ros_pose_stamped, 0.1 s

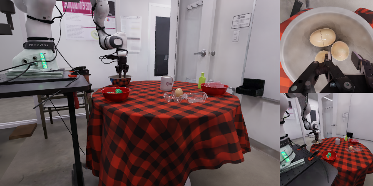R 511 249 67, -1 -2 -100, 88 47 -2, 48. Camera 128 -961 248, 39 89 -24, 91 -41 0
pose: {position: {x: 0.5110, y: 0.2490, z: 0.0671}, orientation: {x: 0.516, y: 0.857, z: -0.013, w: 0.002}}
gripper: {position: 0.0483}

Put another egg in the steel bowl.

pose: {position: {x: 0.5157, y: 0.2551, z: 0.0620}, orientation: {x: 0.523, y: 0.852, z: 0.001, w: 0.002}}
gripper: {position: 0.0557}
